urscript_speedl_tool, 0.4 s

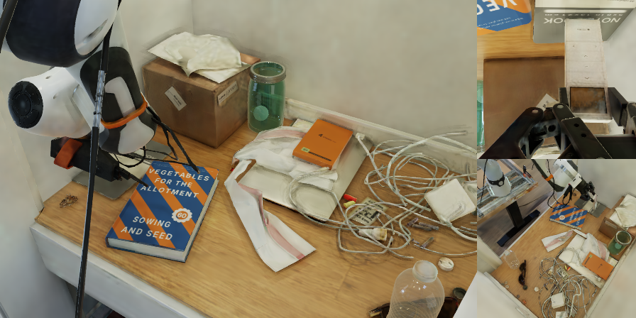R -236 542 818, 22 60 77, -92 -14 36, 44. Camera 662, 0 62 78, 100 0 0

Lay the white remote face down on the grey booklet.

speedl(in_tool([0.085, 0.004, -0.029, 0.04, 0.23, -0.05]), a=5)
rq_move(243)
